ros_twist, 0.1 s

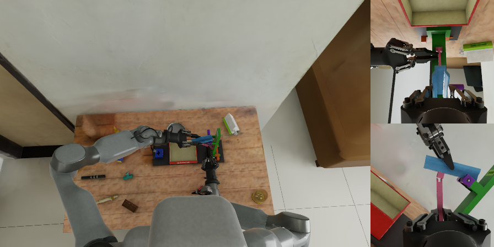R 481 -158 95, 100 2 0, 2 -76 65, 11. L 492 -114 178, 1 -94 -35, 100 1 -1, 30. Camera 48 -18 1272, 44 -2 -90, -4 -100 0

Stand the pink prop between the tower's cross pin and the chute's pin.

right_twist: {linear: {x: 0.000, y: 0.000, z: 0.000}, angular: {x: 0.00, y: 0.00, z: 0.00}}
right_gripper: {position: 0.000}
left_twist: {linear: {x: 0.002, y: 0.006, z: -0.012}, angular: {x: -0.24, y: -0.03, z: -0.01}}
left_gripper: {position: 0.000}
